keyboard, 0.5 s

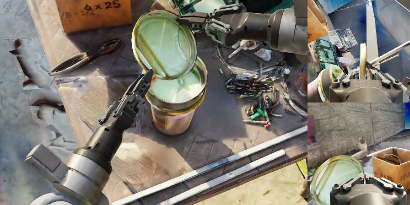R 53 684 557, -90 27 34, 39 15 91, 4. L -15 691 432, 46 0 89, 44 -87 -23, 32. Camera 966, 0 88 48, 100 0 0

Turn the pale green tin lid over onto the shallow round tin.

R> x4 L> d3 f1 w5 x32
